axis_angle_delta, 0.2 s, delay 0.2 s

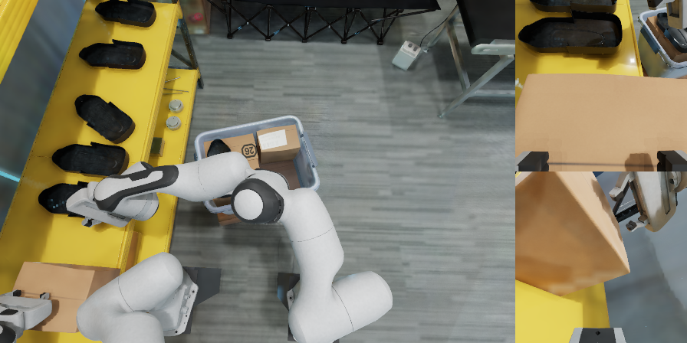R 185 511 202, -60 73 -33, 12 49 86, 0. L -35 602 239, 41 -2 -91, -3 -100 0, 70. Camera 72 -49 1120, 33 2 -94, 6 -100 0

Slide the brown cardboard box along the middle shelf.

right position: 3.7 -5.2 -0.2; rotation: -0.69 0.14 -0.71 7.3
left position: 5.8 -2.1 0.0; rotation: 0.13 0.99 -0.06 4.6; gripper: 7.0
